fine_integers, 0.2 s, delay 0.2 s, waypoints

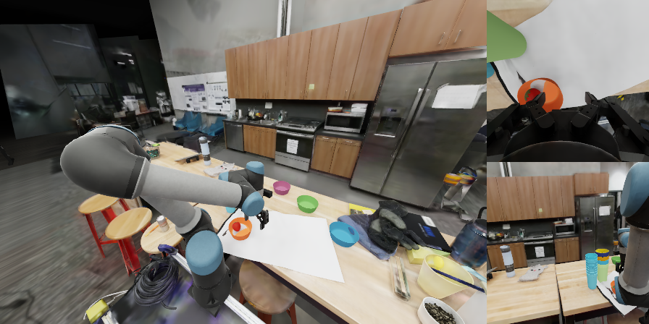R 265 -43 86, -15 -3 -99, -18 -98 5, 85. Camera -202 -306 678, 75 49 -44, 52 -85 -5
26478,-4261,8649,30802,-2801,-2209,8490

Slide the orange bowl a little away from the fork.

25217,-3996,6929,30856,-2444,-2438,8489
